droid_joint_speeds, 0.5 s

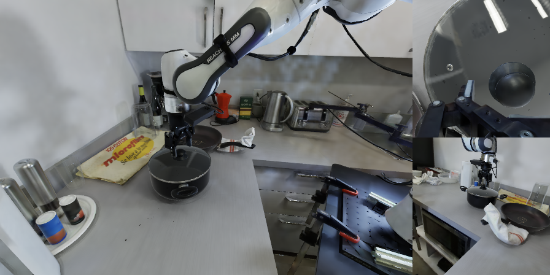R joints 0 43 15 -91 -14 131 15, 673 151 155, -3 -1 -100, -12 99 0, 88. Camera 279 531 496, 53 -72 -46, -80 -60 2

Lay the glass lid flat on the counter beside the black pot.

[0.00, 0.00, -0.01, -0.01, 0.00, 0.01, 0.01, 0.45]
